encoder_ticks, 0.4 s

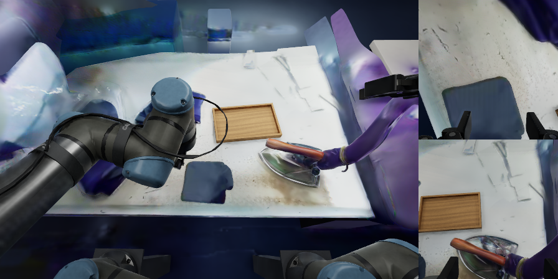R joints -73 -53 -111 -78 84 14, 371 -358 438, 50 2 -87, 2 -100 -1, 88. L joints -106 -79 -124 -64 94 -87, 349 86 182, 9 7 -99, 94 -32 6, 61. Camera 84 -2 771, 47 1 -88, 1 -100 -1
1222,1440,785,1163,3001,2213,88,846,1151,639,1317,3113,1056,61

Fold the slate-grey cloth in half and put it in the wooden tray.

1222,1440,785,1163,3001,2213,88,773,998,619,1452,3058,802,50
